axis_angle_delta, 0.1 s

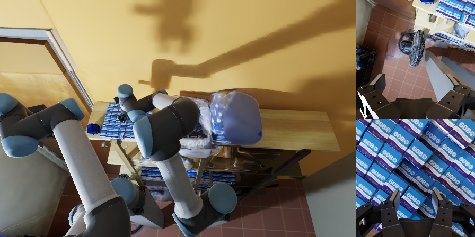R 464 298 51, 0 13 -99, 60 -79 -11, 48. L 163 498 355, 2 0 -100, 33 -95 0, 85. Camera -151 -36 1126, 51 3 -86, 5 -100 0

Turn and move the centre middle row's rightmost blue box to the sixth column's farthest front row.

right position: 2.6 2.1 -0.6; rotation: -0.15 -0.09 0.98 23.3; gripper: 4.8
left position: 0.0 0.0 0.0; rotation: 0.05 -0.09 0.99 0.1
